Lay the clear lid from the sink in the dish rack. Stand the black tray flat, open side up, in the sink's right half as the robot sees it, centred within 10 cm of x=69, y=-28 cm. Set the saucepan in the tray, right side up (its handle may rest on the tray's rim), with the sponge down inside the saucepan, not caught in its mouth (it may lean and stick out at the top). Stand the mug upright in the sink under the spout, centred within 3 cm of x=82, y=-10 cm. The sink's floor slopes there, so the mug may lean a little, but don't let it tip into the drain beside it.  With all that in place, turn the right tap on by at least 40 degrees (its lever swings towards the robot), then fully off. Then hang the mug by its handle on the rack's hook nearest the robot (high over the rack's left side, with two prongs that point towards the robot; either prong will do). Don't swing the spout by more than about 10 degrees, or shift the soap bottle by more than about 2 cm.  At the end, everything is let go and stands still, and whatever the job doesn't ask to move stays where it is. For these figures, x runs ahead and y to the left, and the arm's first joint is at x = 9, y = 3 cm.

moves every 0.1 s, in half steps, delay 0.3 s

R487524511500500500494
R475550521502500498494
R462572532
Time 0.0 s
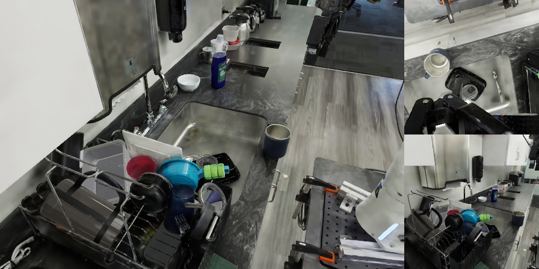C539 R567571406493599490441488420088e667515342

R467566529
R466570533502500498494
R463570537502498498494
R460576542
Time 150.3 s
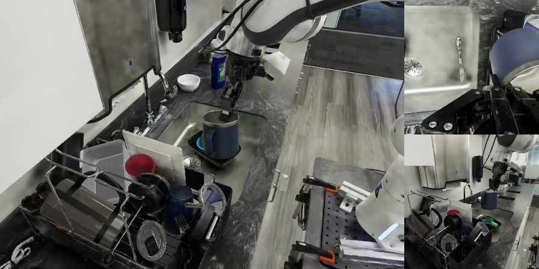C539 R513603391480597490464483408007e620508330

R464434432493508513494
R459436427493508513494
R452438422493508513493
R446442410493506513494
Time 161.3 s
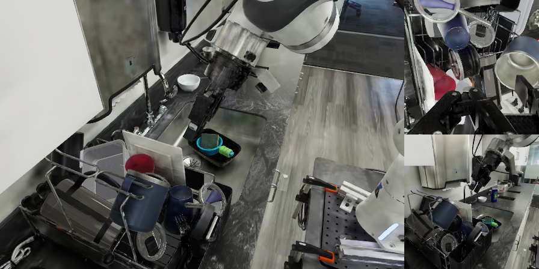C539 R493590359455584469474454415046e624512320

R496496499
hold
hold
hold
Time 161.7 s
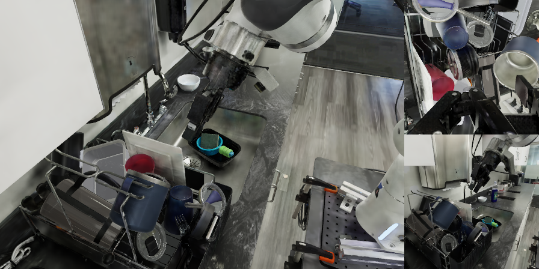C539 R492589358455583469474454415046e624511321

hold
hold
hold
hold
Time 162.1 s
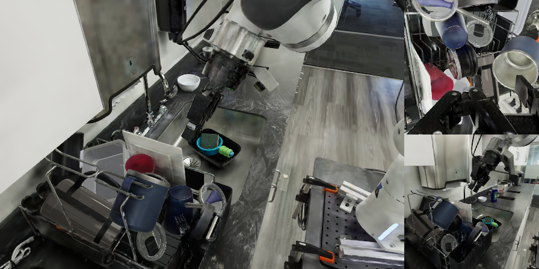C539 R492589358455583469475454415046e624511321

hold
hold
hold
hold
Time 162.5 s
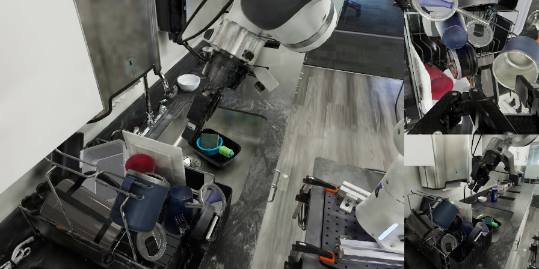C539 R492589358455583469475454415046e624511321

hold
hold
hold
hold
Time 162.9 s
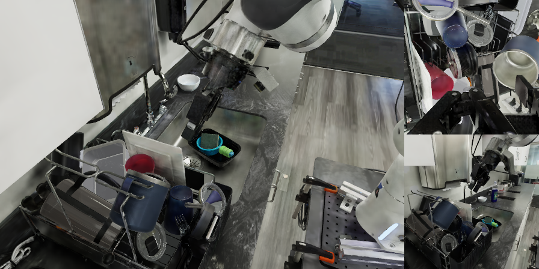C539 R492589358454583469475454415046e624511321

done
